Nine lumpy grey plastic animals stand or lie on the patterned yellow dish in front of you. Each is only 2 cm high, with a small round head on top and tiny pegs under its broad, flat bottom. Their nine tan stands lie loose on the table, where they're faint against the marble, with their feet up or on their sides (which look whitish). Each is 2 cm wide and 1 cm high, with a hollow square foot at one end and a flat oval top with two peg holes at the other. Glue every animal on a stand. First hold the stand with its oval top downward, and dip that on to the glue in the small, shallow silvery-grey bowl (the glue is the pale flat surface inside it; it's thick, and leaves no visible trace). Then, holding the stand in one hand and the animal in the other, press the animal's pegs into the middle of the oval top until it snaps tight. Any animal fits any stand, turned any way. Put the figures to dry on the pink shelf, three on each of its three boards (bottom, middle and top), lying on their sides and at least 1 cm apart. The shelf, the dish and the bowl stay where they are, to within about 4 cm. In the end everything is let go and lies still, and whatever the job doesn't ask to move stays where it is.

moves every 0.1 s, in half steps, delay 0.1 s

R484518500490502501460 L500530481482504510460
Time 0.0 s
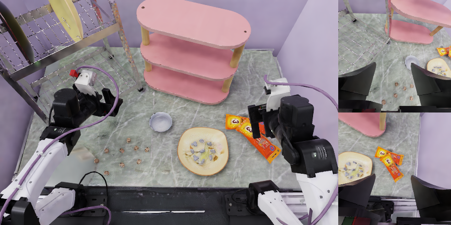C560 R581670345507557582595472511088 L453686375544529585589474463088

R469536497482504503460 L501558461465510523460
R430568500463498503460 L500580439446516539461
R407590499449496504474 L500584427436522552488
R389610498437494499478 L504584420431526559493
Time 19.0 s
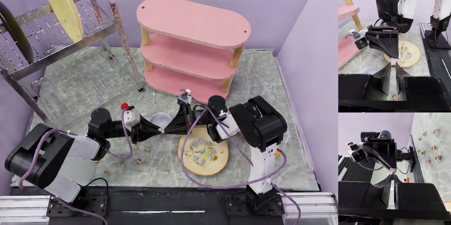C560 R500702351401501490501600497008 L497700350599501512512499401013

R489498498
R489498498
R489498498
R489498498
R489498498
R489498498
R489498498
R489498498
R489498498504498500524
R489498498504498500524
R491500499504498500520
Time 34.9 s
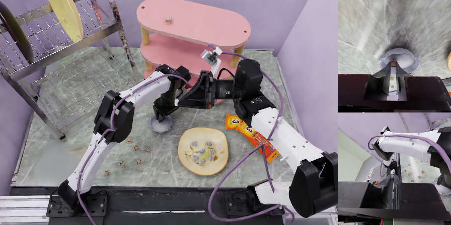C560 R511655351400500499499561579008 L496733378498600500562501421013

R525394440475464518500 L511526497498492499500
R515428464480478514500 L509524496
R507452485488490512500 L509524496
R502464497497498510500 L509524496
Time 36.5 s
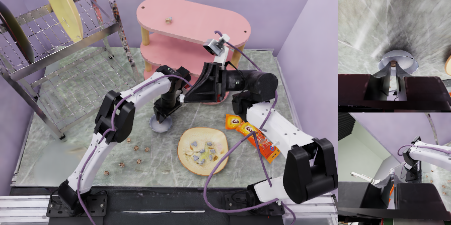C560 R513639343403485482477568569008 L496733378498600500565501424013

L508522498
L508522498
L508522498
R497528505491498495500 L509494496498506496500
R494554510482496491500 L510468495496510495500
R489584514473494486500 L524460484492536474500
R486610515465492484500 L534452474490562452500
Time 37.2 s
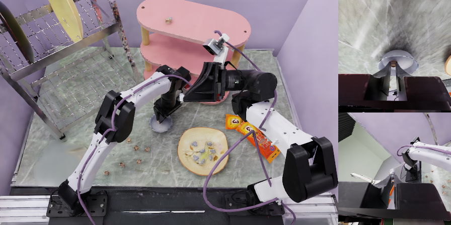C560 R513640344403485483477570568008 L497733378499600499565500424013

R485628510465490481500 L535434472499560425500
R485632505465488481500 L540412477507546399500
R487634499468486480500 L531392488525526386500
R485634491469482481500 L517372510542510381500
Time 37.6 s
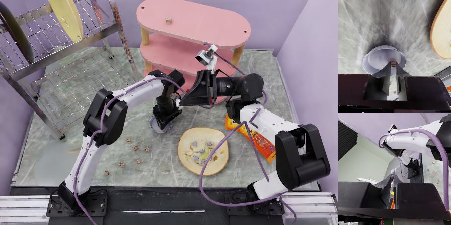C560 R511656350402489486483584552008 L498732369522597489545480413013

R483634485469480481500 L510356515558500381500
R484632481466480482500 L509346508567496382500
R483628478462480482500 L508346495570496386500
R484624476459480482500 L501346487569494387500
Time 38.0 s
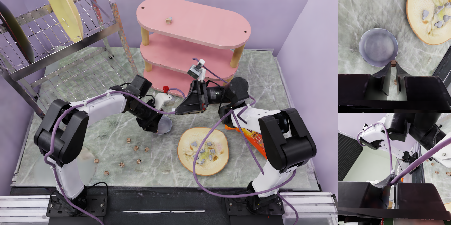C560 R508674353401493485489594533008 L492723362564577505539474412013

R481614477459480482500 L494340482574498390500
R481608477459480482500 L488332477581502395500
R482590480467480485500 L490332475591510408500
R481576486474482489500 L489334472601514423500
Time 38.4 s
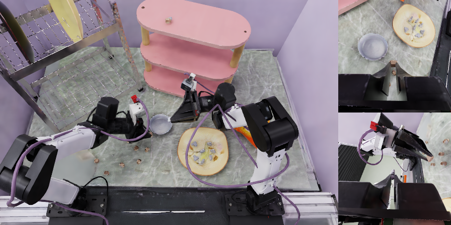C560 R505691355402498483496599512008 L487714353589539524535478409013

R468558483482482491500 L504368479581514439500
R457542478489484495500 L515402483559512454500
R456522469494484499500 L523432500535510470500
R461510467498486499500 L525460506518504483500
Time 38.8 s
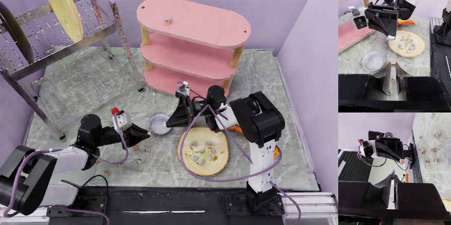C560 R501701356402500480500600500008 L486705349596508527528494404013

R479502473500490500500 L519462507515504490500
R489498479503492502500 L512462507514502492500
R495498481502492501500 L503462514516498493500
R496498479502490501500 L502464515515496495500
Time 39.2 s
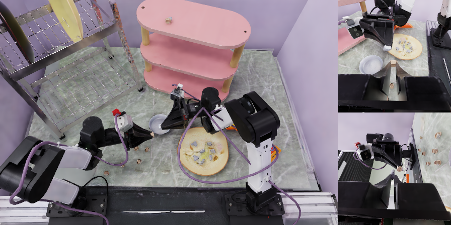C560 R497702355402500479501600498008 L489704348597505524525494403013

R497498477503488502500 L502466515515496495500
R498498476503488502500 L502466515515496495500
R497498477503488502500 L501468514515498495500
R500500481502490501500 L502468513512498496500
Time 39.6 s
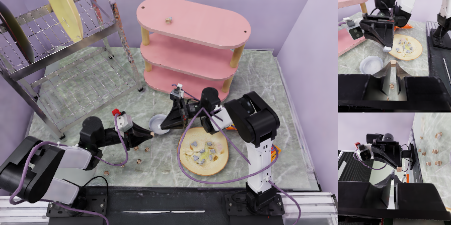C560 R497702354402500479500600499008 L489703348597504524525494403013

R503500488502494501500 L501474510511498497500
R504502493 L500486507507498497500
R502502497
L499508502
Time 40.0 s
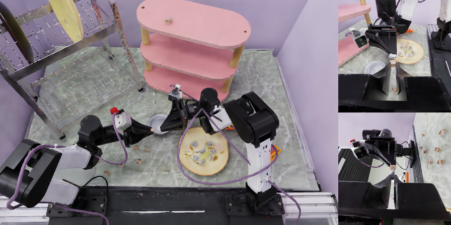C560 R497701353403499475499600500008 L489699349597500525525500403013

L499512502
L498512499
L498510499
L498508499
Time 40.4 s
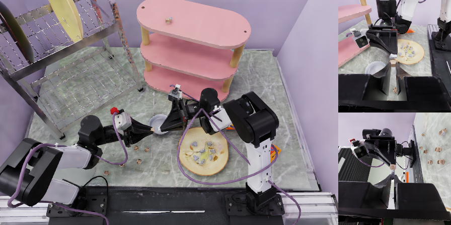C560 R497701353403499475499600501008 L489699349597500525525500403013

L498506499
L498506499
hold
hold
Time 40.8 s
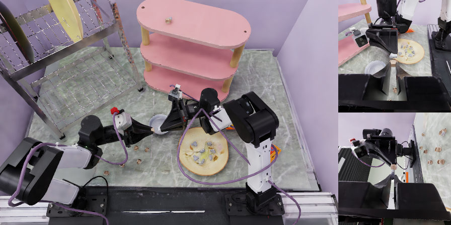C560 R497701352403499475499600501008 L489699349597500525525500403013

R502504497
R501506494497498498500
R500506496
hold
L499502497
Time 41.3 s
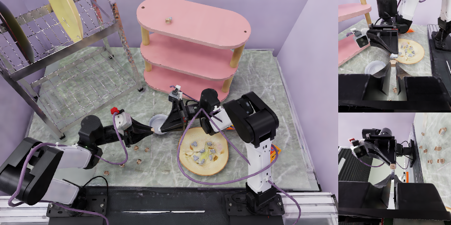C560 R497702352403500475500600500008 L489700349597500525525500403013

hold
hold
hold
hold
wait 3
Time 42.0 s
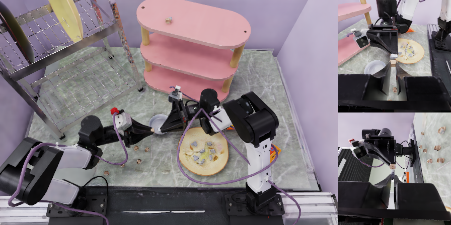C560 R497702352403500475500600499008 L489700349597500525525499403013

hold
R496498500
R490498501502502501500
R485498498
R481498500
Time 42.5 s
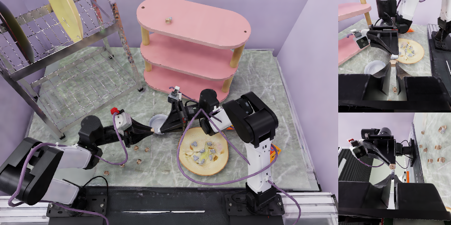C560 R496702351403500474501600498008 L489700349597500525525499403013

R481498500
R479496499
R479496496 L501496503
R479494496 L501494503
